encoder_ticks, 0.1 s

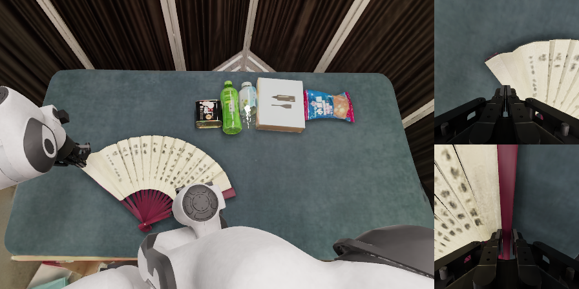R joints 56 9 7 -157 47 178 37, 239 100 48, 7 22 -97, -91 -39 -15, 15. L joints 30 -9 -5 -156 -1 144 -44, 348 413 127, -5 -2 -100, 41 -91 0, 1. Camera 147 -4 846, 37 1 -93, 6 -100 1
2684,2152,2127,264,2580,4074,2471,15,2385,1942,1988,273,2036,3683,1553,1

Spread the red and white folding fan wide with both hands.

2695,2149,2110,263,2549,4062,2494,32,2385,1942,1988,273,2036,3683,1553,0
